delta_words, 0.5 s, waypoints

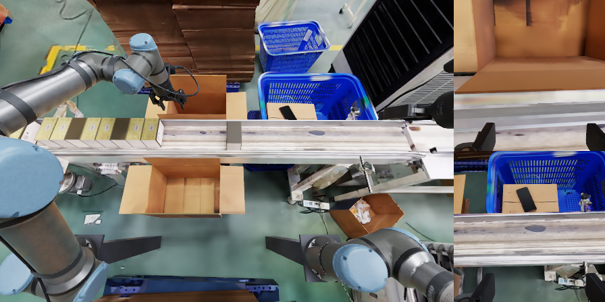R 451 402 271, 2 89 46, 100 -1 -2, 88. L -238 706 513, 9 99 -7, 100 -9 0, 87. Camera 816, 1 92 39, 100 -1 0

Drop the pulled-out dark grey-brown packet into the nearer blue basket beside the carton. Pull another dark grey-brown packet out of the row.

R right 0 L left 197 up 4 away 19 tipright 5 open 1
